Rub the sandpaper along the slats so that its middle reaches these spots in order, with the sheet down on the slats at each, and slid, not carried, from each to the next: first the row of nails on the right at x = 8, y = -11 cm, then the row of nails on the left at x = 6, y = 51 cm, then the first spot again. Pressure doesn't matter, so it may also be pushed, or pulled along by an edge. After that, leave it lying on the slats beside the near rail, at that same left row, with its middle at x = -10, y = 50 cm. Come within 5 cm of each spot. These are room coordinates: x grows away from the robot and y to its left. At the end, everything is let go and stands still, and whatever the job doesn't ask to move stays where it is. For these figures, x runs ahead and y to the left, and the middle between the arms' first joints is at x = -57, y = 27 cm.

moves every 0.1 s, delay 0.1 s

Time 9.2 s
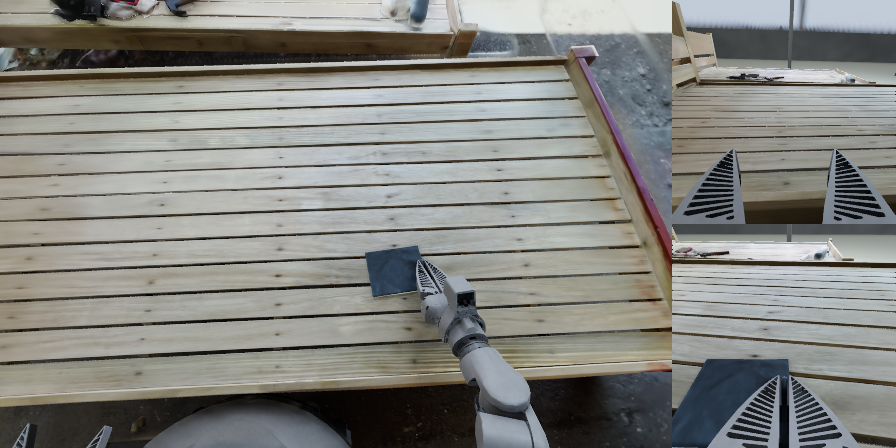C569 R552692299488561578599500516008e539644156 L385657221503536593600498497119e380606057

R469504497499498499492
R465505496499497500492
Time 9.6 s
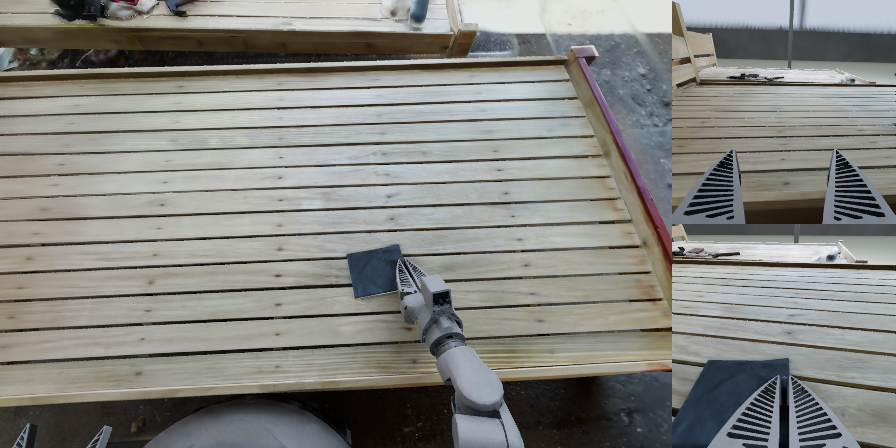C569 R539692299485561578598500518008e535646155 L385657221503536593600498497119e380606057

R463505497
R465503497500498499492
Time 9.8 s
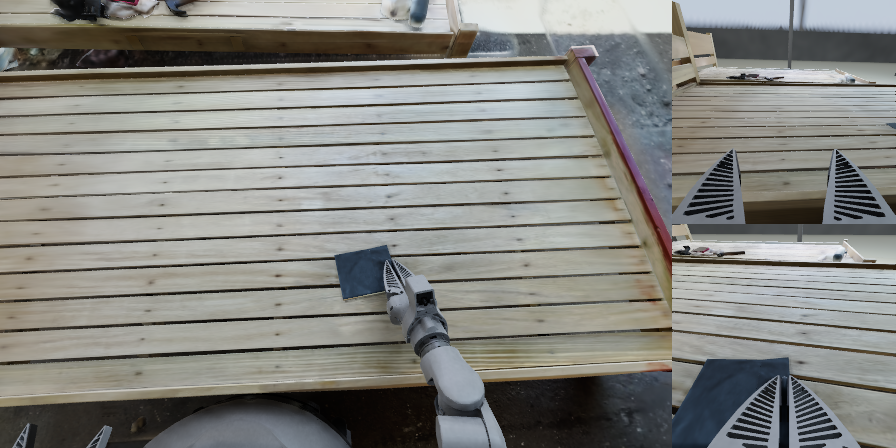C569 R531693298484562577598500520008e533647155 L385657221503536593600498497119e380606057

R464502498500497500492
R466503497
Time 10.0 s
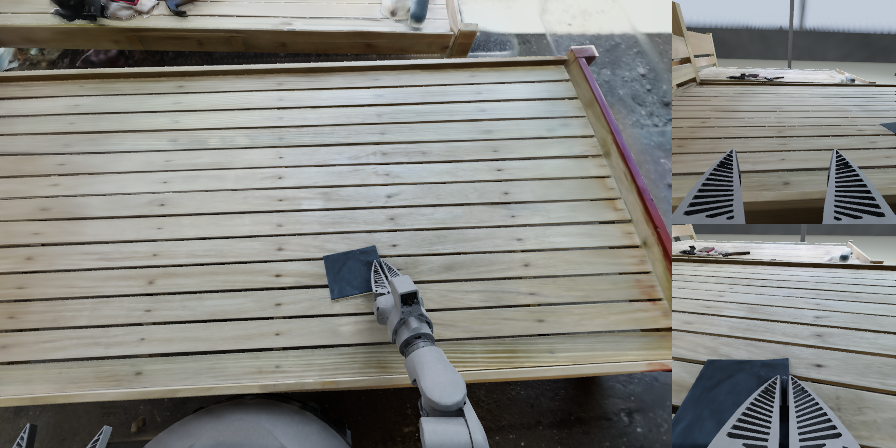C569 R524692298483561577598500521008e530649154 L385657221503536593600498497119e380606057

R466503498500498499492
R464501500
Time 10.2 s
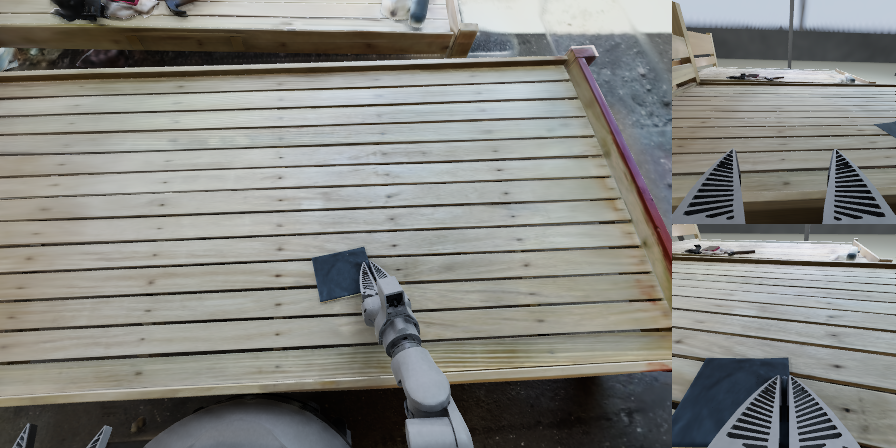C569 R519693298482562577598500522008e528649154 L385657221503536593600498497119e380606057

R465500500500498500492
R464499500
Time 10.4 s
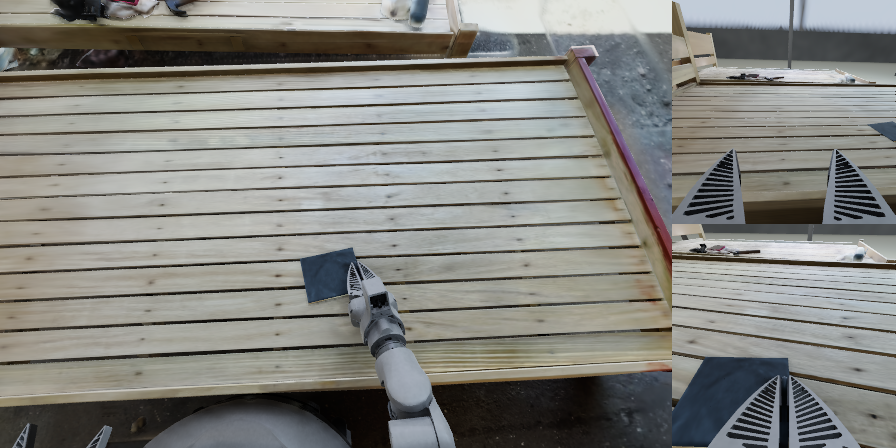C569 R510694297481562576597500524008e524651154 L385657221503536593600498497119e380606057

R465499501500498499492
R465499500
